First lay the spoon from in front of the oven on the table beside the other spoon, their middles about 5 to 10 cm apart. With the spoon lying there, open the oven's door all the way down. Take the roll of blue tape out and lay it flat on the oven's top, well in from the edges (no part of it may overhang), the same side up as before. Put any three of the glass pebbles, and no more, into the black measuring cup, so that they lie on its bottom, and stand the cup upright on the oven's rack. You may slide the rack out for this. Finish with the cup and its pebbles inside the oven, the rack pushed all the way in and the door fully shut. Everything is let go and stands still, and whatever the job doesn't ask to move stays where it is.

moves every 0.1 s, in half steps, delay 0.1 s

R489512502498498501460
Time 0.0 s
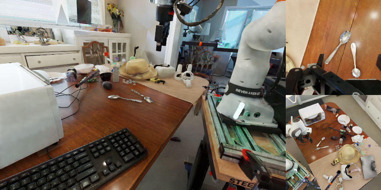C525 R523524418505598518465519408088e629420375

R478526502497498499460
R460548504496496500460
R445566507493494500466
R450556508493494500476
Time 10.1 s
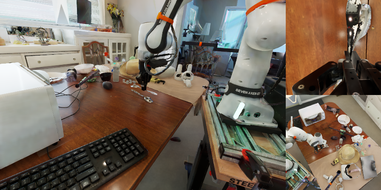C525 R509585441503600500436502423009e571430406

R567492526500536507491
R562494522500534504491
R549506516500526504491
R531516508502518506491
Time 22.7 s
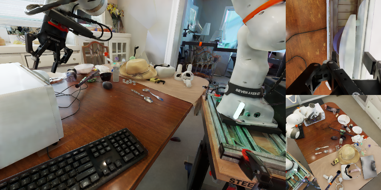C525 R418543366476592469441460430050e547446392

R487526499
R487526499
R488522496499500506500
R488518496499500506500
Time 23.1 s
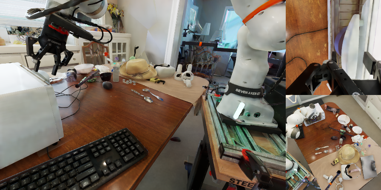C525 R418546366476592469440460430050e546447392

R488512496499500506500
R489510498499500506500
R487510499499500506500
R489510498
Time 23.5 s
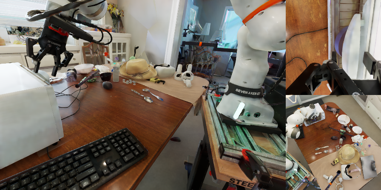C525 R417547366475592469440460431050e546448392

R493508497
R495504496
R500504496
R500504496
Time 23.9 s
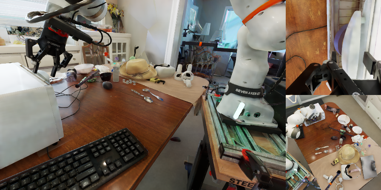C525 R416547367474591469441459430050e545448392

R500504496
R500504496
R500504496
R501504494
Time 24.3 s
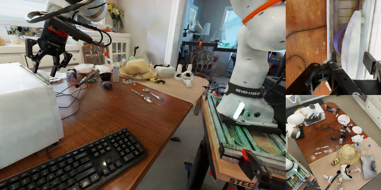C525 R416547367473591469441459430050e545448392

R501504494
R501506497
R501504497
R501504497500500500460
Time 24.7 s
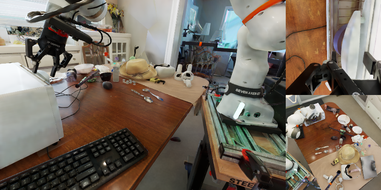C525 R416547366473591469441459431050e545448392

R501504497500500500460
R503506498500500500460
R507512503501498497462
R509508504501498497471
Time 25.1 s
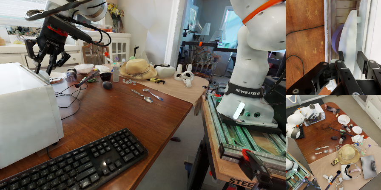C525 R416546366472591468441458431027e546448392

R506504498501498497475
R506504498501498497475
R506504498501498497475
R506504498
R506506498
R506506498
R506504498
R506504498
R506504498
R514506507497498502490
R521508515492498505490
R533510529484498512490
R544514543479500518490
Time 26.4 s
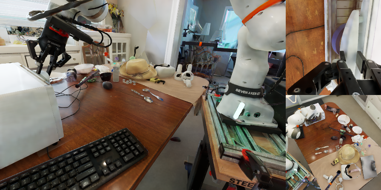C525 R416546367471589465443455432025e546447394

R557522559473500524490
R565528568470502527490
R570536572469502529490
R571544573469502529490
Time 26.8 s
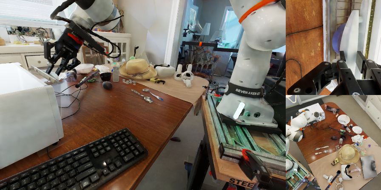C525 R421548373461578451450437440025e551446405

R569552570469502529490
R564558566467500530490
R558564558467500530490
R551566550466498532490
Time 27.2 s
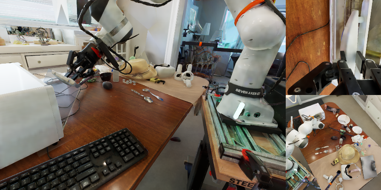C525 R430556383449561440460421454023e556450423

R537546531475498523490
R530544524474498522490
R526538519475498521490
R522536516477496520490
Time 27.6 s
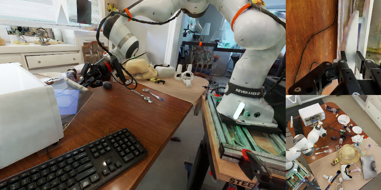C525 R435566390442546433470411465022e560463440

R519524511483496514490
R518520510484496512490
R517518508488496510490
R517516508489496509490
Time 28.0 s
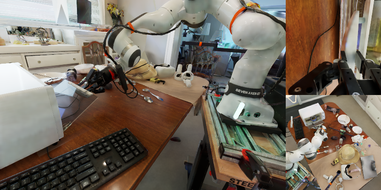C525 R437572392439536429476407473022e563473447

R517516508489496509490
R517514508491496508490
R517514508493496507490
R518514510493496507490
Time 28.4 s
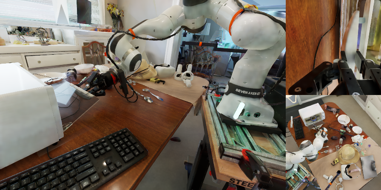C525 R438575393437530428480405478022e564478450

R518514510494496506490
R518512510494496506490
R517508508497494502490
R517504508498494501490
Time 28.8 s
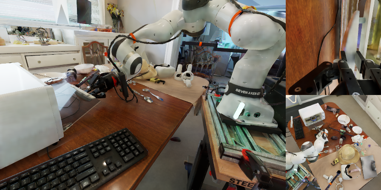C525 R438577393436526428483403481022e565482452

R516502506
R516500506
R516500506
R516500506
R516500506
R516498506
R516498506
R516498506
R516498506
R516498506
R516498506
R523500514500494500514
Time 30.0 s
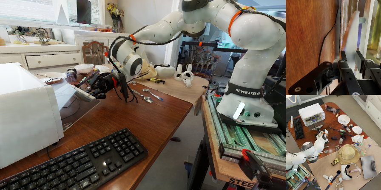C525 R438578393436525427483403482022e565483452

R526502519500494500512
R530502524500494500512
R530500528502496499505
R527494530
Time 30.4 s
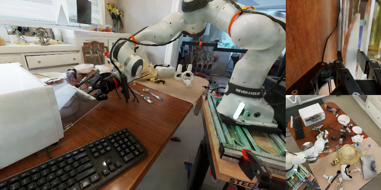C525 R440579394437524427483403482033e565483452

R520490523
R520486523
R520484523503496501500
R518484521504496500500
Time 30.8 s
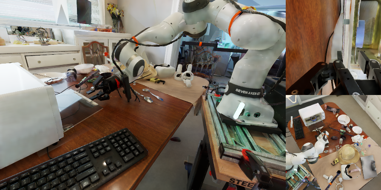C525 R442580396436524427483403483033e567483453

R516486518504496500500
R514486515504494500500
R513486513506494501500
R513486513504494500500
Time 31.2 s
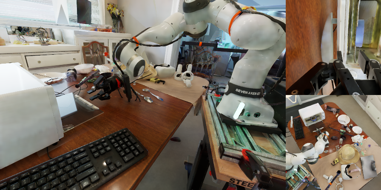C525 R442580397436523427483403483033e567483454

R513486513504496500500
R511488514
R510490508
R507494503
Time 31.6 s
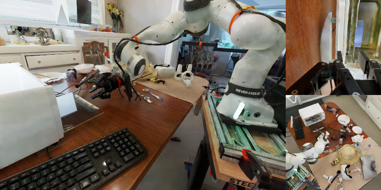C525 R443578398437524426485403481033e568481454

hold
hold
hold
R497504499
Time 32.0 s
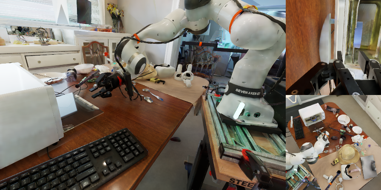C525 R444578398438525426484403481033e568479453

R496502500
R496502500
R496502500
R496502500
R496502500
R496502500
R497486502
R498470504
R500442504
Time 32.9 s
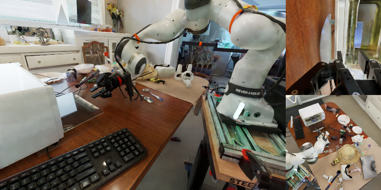C525 R444578398438525426483403481033e569479453

R502414506
R498420478507500496500
R493436448512500490500
R492460432516500488500
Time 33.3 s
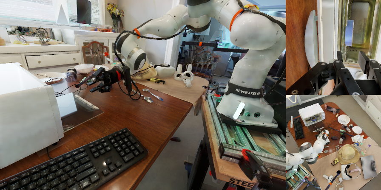C525 R442569398438524426484403482033e569475452

R485488417518502484500
R480508413521502482500
R476518414521504482500
R471518414521504482500
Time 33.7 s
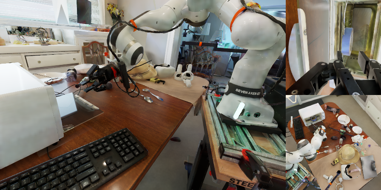C525 R440566386440533427479406475033e565470447

R468516416521504484500
R465514423519506485500
R459514424519506485500
R457516425519506485500
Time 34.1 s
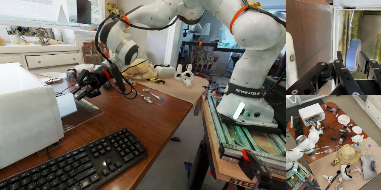C525 R436569371444543429473410466033e556468439

R456516428517506486500
R453520435517506489500
R454524446513506491500
R454524458510506494500
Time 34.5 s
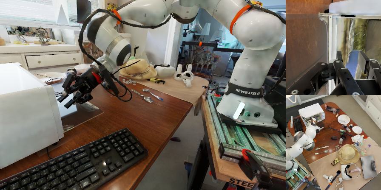C525 R431571358447551432468414461033e548469430

R459522474507508496500
R465524482505508497500
R469526489503508498500
R473530491503506498500
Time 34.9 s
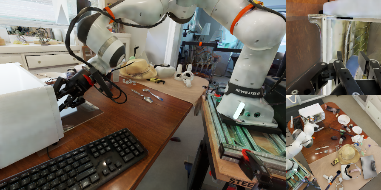C525 R426573352447553434467415458033e543470423

R476530492503506498500
R477530491503506498500
R479528490502506499500
R479528490502506499500
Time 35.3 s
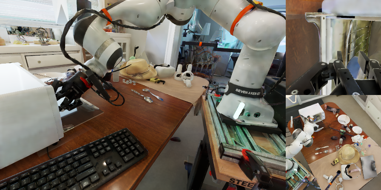C525 R424574350447553434467415458033e541472421

R480528491503506498500
R483524496
R488522500
R491518504
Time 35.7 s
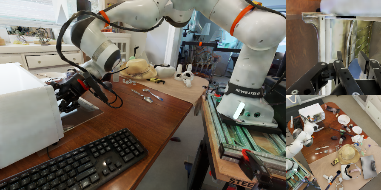C525 R423576348447553434466415459033e540474420

R492518505
R493518504
R493518504
R496516500
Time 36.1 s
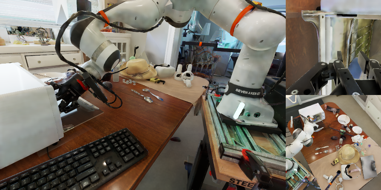C525 R422576349446554435466416458033e539474420

R496510500
R498506501
hold
hold
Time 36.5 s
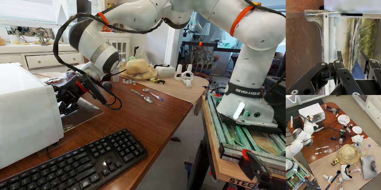C525 R421578349446555436465416458033e538475419

hold
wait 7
R503498501498498501467
R502498499498498501467
R503498501498498501469
